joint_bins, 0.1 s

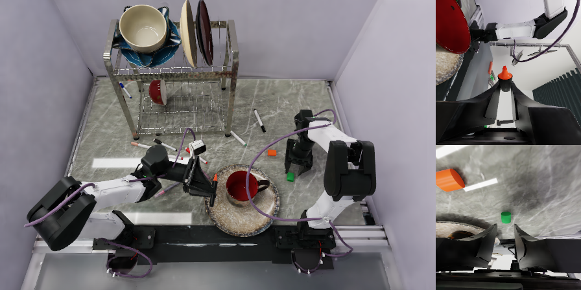R joints -1 97 58 -53 0 14, 244 -298 44, -1 0 -100, -23 -97 0, 43. L joints -41 73 21 50 61 -89, 94 10 223, -21 -98 0, 1 -1 100, 26. Camera -184 8 956, 51 -2 -86, -1 -100 2

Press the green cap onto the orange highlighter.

127 129 126 131 128 127 126 128 128 128 128 128 128 0
